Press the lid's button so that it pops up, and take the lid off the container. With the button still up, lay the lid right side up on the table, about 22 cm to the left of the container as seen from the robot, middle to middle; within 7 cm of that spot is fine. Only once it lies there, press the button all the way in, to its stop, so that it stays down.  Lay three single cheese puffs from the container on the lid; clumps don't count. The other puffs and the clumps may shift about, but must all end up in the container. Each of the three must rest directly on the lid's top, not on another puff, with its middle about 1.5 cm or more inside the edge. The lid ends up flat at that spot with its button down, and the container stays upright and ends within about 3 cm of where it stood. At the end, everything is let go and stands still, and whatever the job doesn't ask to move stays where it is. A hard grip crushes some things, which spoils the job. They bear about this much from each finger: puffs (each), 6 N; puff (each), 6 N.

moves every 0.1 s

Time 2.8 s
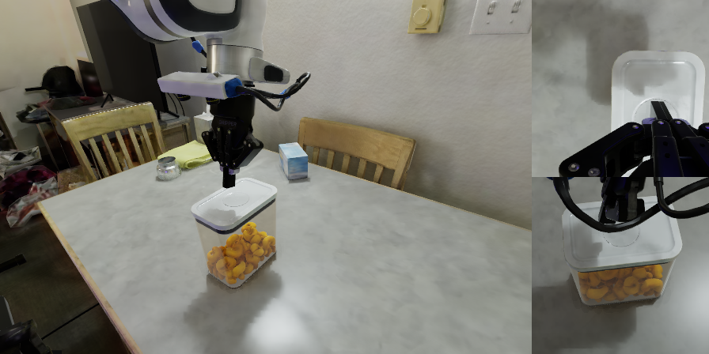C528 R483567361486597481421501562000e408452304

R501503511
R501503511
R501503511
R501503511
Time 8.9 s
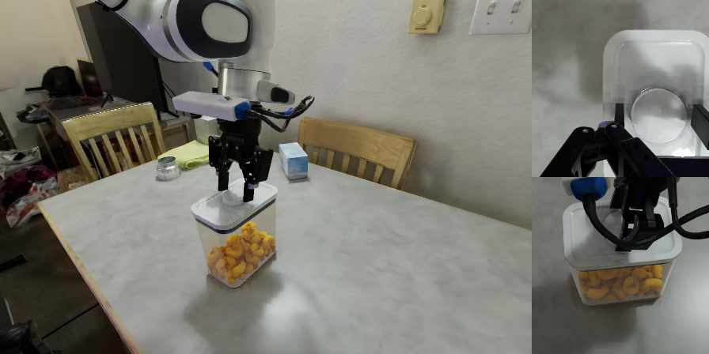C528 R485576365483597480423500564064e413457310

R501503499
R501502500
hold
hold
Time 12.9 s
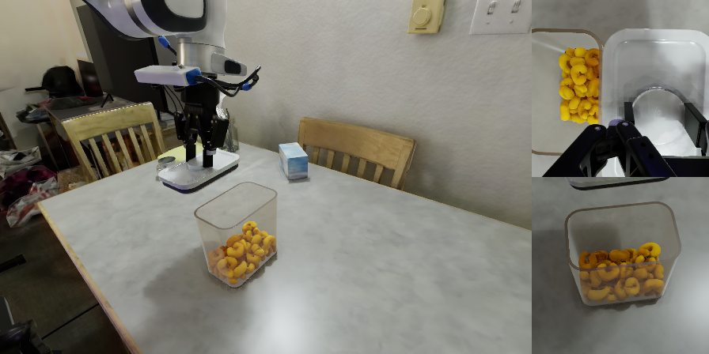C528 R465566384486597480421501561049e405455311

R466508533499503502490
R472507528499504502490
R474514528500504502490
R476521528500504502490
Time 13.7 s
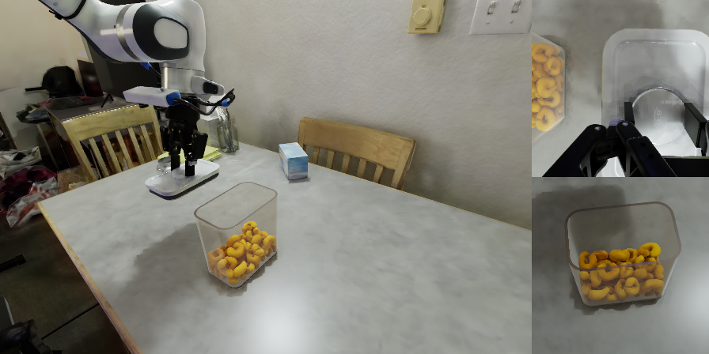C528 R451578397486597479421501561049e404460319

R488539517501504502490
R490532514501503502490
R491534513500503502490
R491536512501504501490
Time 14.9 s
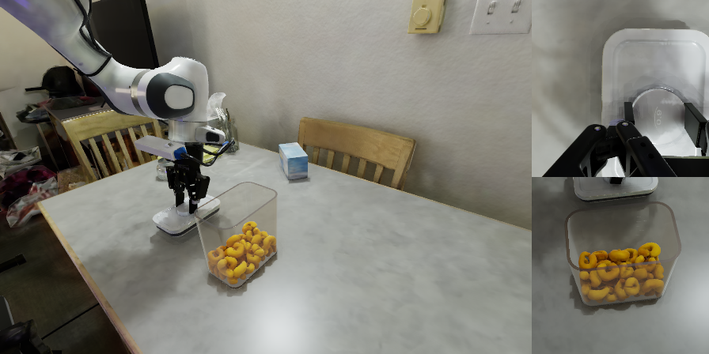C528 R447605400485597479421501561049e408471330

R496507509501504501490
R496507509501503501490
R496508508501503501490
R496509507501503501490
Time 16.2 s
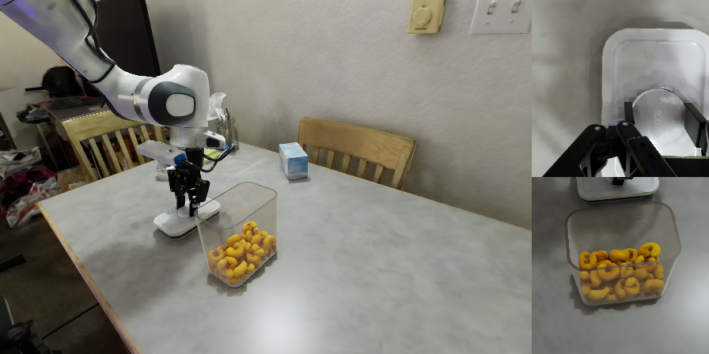C528 R446609403484597481422499562049e409474332

R500501498
R500501498
R500501498
R500501498
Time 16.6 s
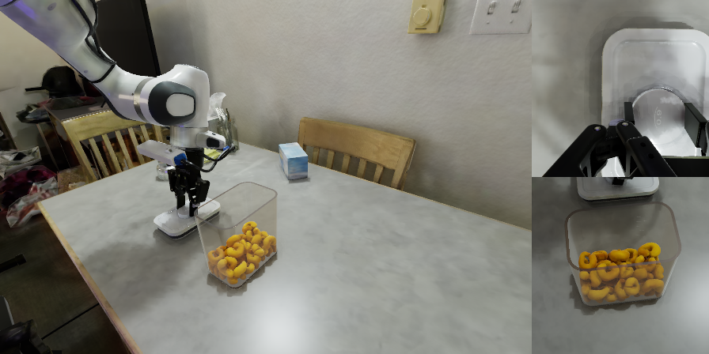C528 R446609403484597480422500563049e409474332

R500501498
R500501498
R500501498
R500501498
R500501498500500500514
R500501498500500500511
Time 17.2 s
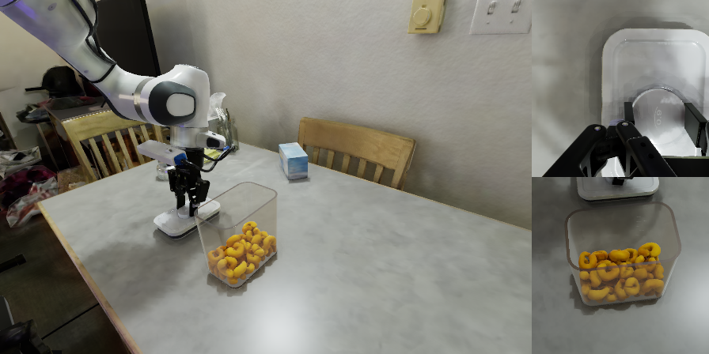C528 R446609403483597480422500563054e409474332

R500500498500500500511
hold
R499489502
R499483502
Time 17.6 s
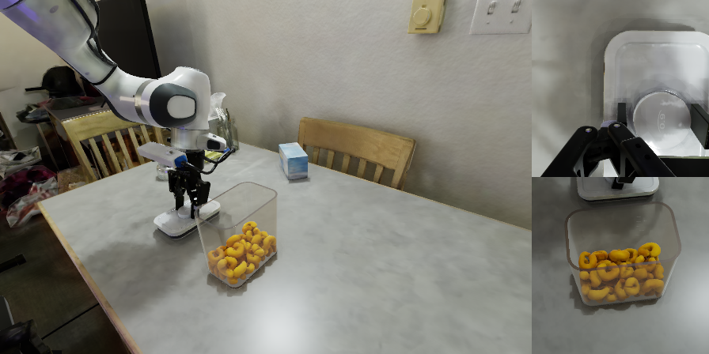C528 R446610402483596479423500563060e409475332

R499478502
R498475502
R498477501
R498482500
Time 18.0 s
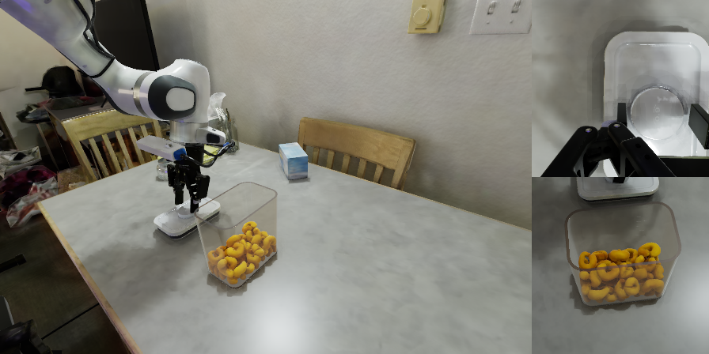C528 R446606403483596480422500563060e408473331

R498487499500500500460
R498491499500500499460
R498494499500500499460
R498495499500500499460
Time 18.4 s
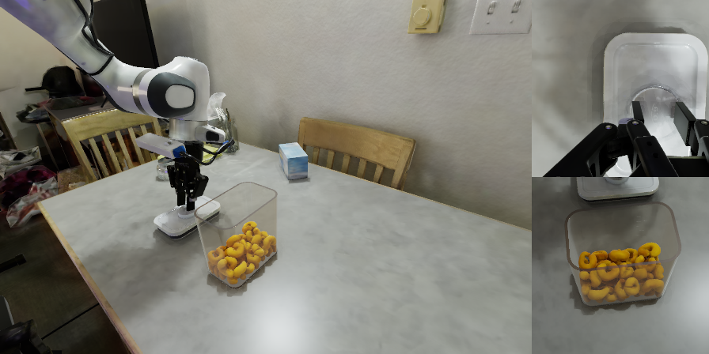C528 R446605403483596480422500563030e408473331

R499498499500500499465
R499501499500500499475
R500504498500500499486
R500507499
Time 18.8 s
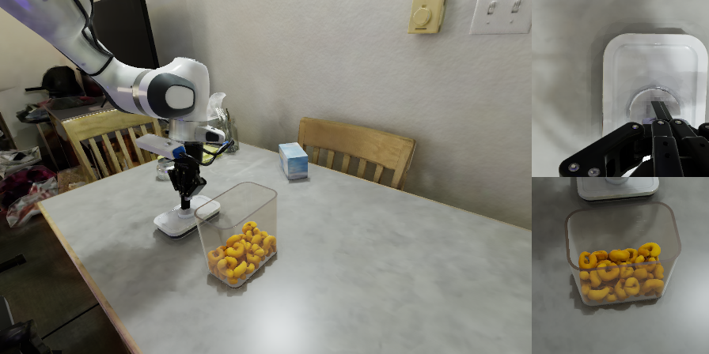C528 R446606403483596479422500563000e408473331

R500507499
R500507500
R501507501
R501507501
R501508501
R501508501
R501510501
R501511501
R501513501
R501514501
R501517501
R501519501
R501519501
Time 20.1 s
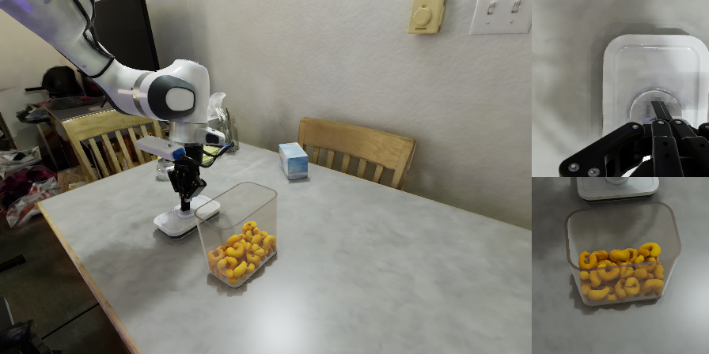C528 R446606403483596479422500563000e408473331

R501518501
R501517501
R501515501
R501512501
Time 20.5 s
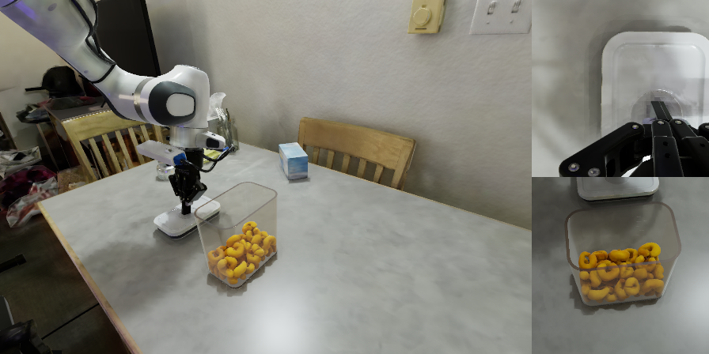C528 R446610403483596479422500563000e408475332

R501507501
R500500500
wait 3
R500485500
R500469500500499500500
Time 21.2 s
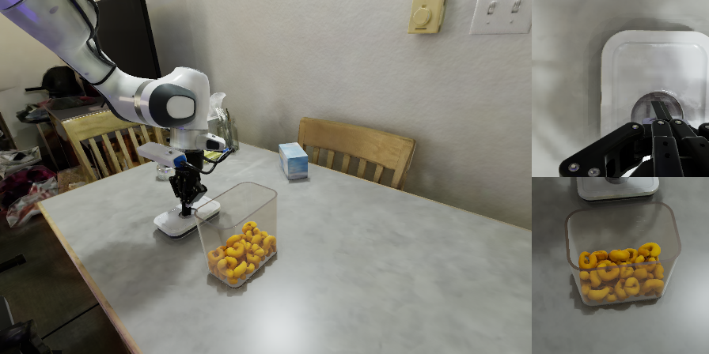C528 R446610403483596479422500563000e408475332

R502453498501492500540
R504439496503485500540
R505431493504478500538
R505428488504474501528
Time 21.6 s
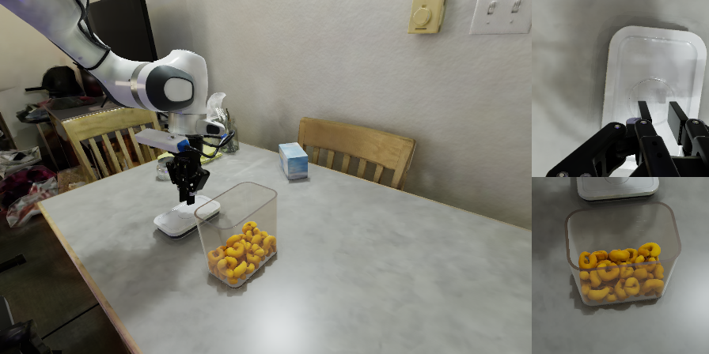C528 R447602404485597481417499556023e407471330

R504430484504471501518
R504433481504471501508
R504436479504470501500
R505438478504470501500
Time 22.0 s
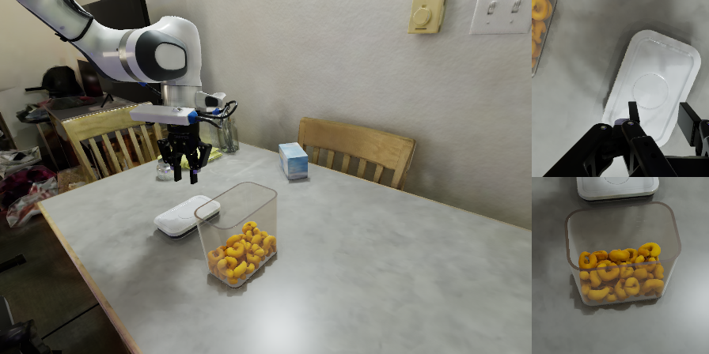C528 R450585404490598482405496530041e405463323

R507444475504470501500
R509449473504470501500
R513459468504470501500
R516466465504470500500
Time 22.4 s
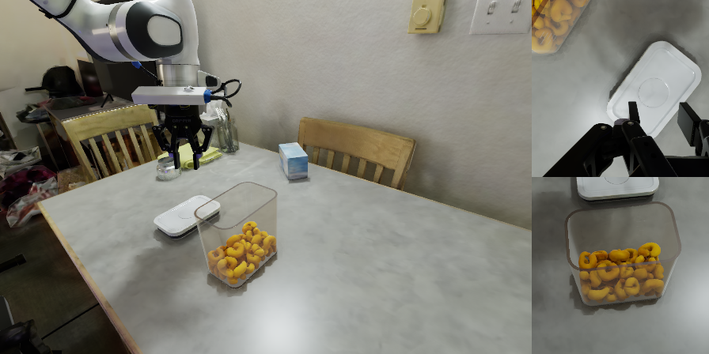C528 R454575400493599485400494503041e403457316

R520475462505470500500
R524481462506470500500
R526485461506470499500
R526487461506470499500
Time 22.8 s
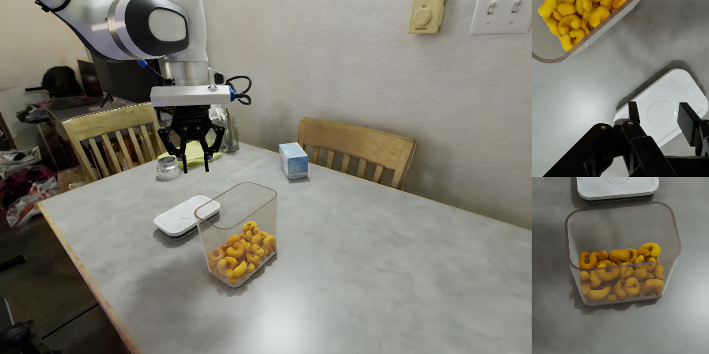C528 R462574391496599488403493477041e404454311

R525487462507470499500
R525487463507470499500
R525487463507470499500
R522486465506472499500
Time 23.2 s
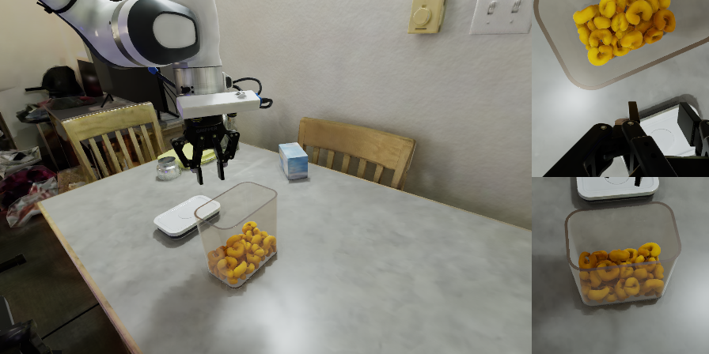C528 R472576381498600492413494452041e406452306

R514485473505478499500
R510485478505481499500
R507485482505482499500
R507485483505484499500
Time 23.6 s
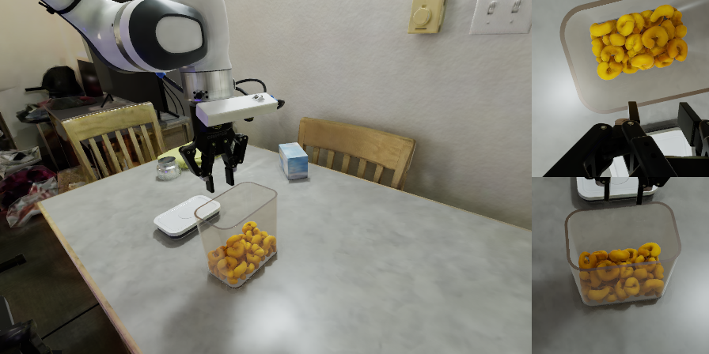C528 R477576376499600494422496437041e407451303

R506485484505486500500
R504484486505488500500
R502484488505489500500
R501484489504490499500
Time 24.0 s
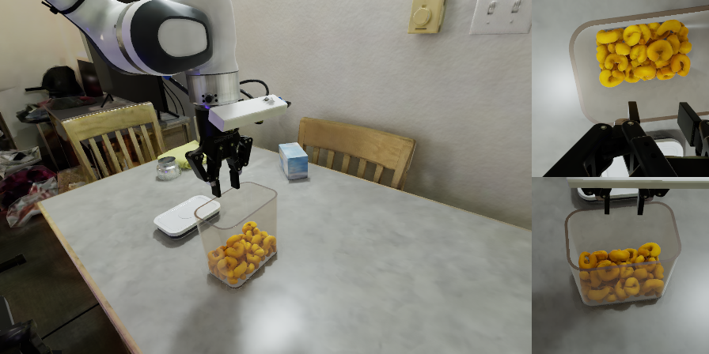C528 R480577373499600496428496430041e407451302

R501484489504490499500
R501484489504491499500
R500484490504492500500
R498483492504494500500
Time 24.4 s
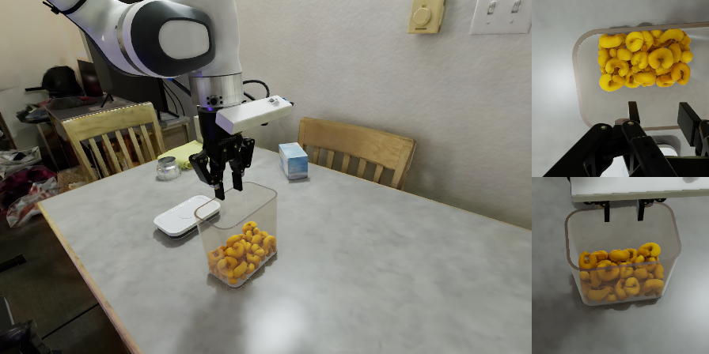C528 R482577371499600497432497427041e408451301

R497483494504495499500
R495483496503496499500
R495483496503496499500
R494483496503496499500
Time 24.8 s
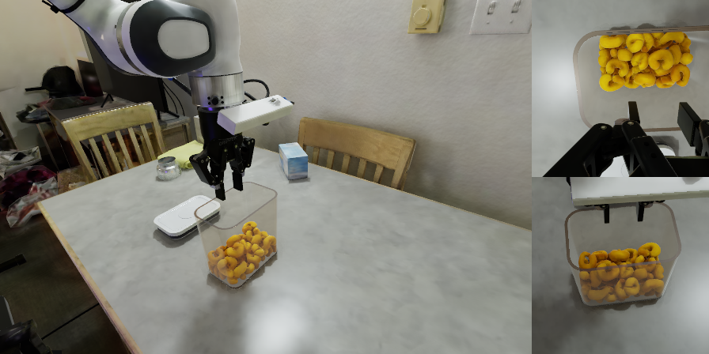C528 R482576370499600498434498425041e407451300

R495484496503497499500
R497487497
R498492498
R499497500
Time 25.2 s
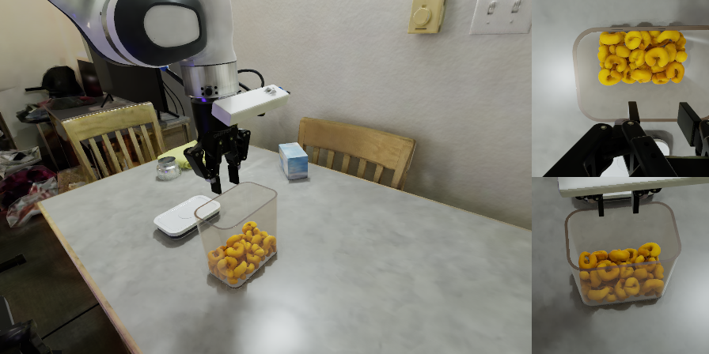C528 R481572369500600500436500423041e405448297

hold
R501503502
R502503502
R503503502
R503503502
R503503502
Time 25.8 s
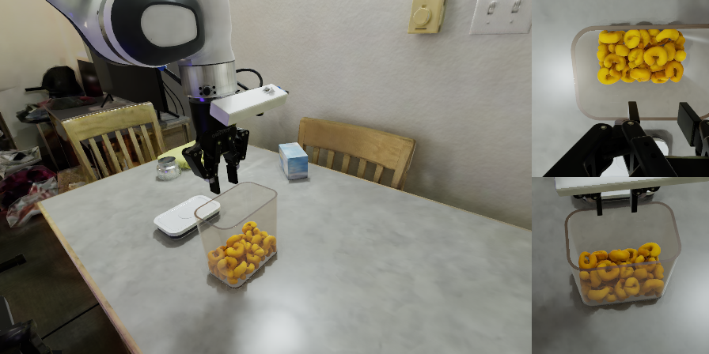C528 R480572369500600500436500423041e404448297

R503503502
R503502502
R502500502
R502499502
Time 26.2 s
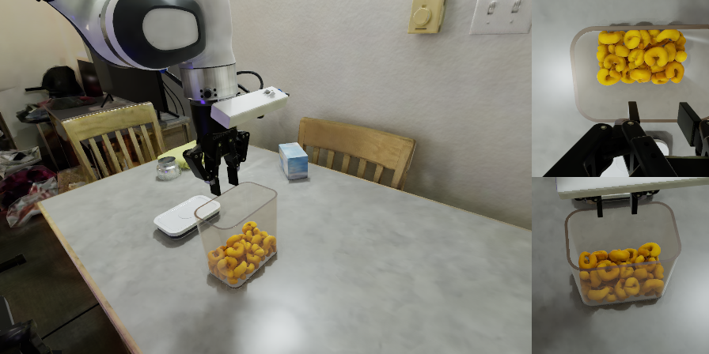C528 R480573369500600500436500423041e405448297

R502499502
R502499501
hold
hold
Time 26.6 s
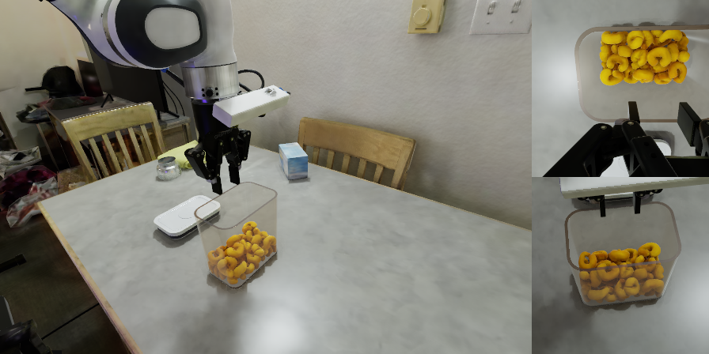C528 R481573370500600501436501423041e405449298

hold
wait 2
R499505500503499504500
R500511501506497507500
R501525501510494510500
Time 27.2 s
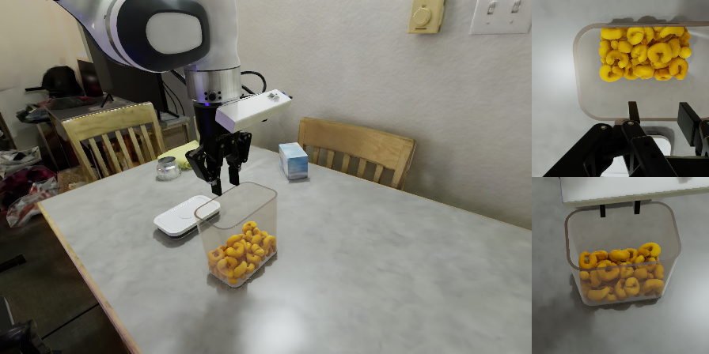C528 R480574370496600504436501423041e407449298

R503537501512493511500
R504533503509494508500
R504538503506496504500
R502541505503497501500
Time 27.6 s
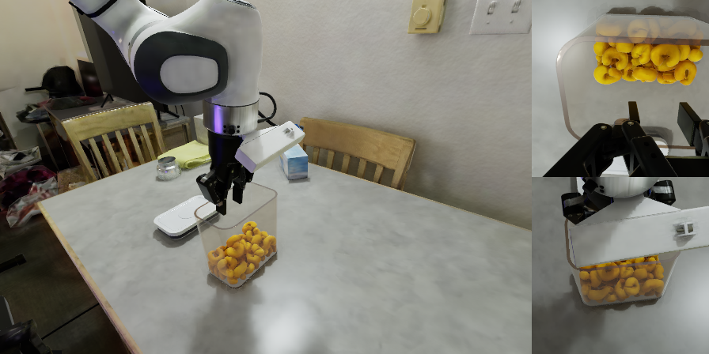C528 R481585369486598512440501420041e413453300

R500543506
R500536505
R501532504
R502526503
